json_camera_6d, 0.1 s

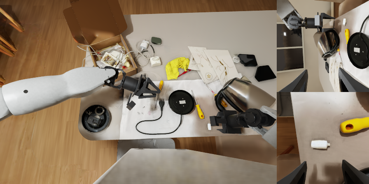R 403 161 690, -17 32 93, 1 -94 33, 53. L 75 5 590, 93 33 14, -25 33 91, 44. Base. Head 0 70. Camera 781, -1 -34 -94
{"right": {"position": [0.403, 0.161, 0.690], "rotation": [-0.986, -0.067, -0.154, 0.013, -0.943, 0.332], "gripper": 0.053}, "left": {"position": [0.075, 0.005, 0.590], "rotation": [-0.257, 0.885, -0.389, -0.253, 0.327, 0.910], "gripper": 0.044}, "base": [0.000, 0.000, 0.000], "head": [0.000, 1.229]}

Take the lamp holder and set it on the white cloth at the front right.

{"right": {"position": [0.402, 0.158, 0.679], "rotation": [-0.984, -0.073, -0.160, 0.017, -0.944, 0.331], "gripper": 0.054}, "left": {"position": [0.075, 0.003, 0.590], "rotation": [-0.257, 0.886, -0.387, -0.253, 0.325, 0.911], "gripper": 0.045}, "base": [0.000, 0.000, 0.000], "head": [0.000, 1.230]}
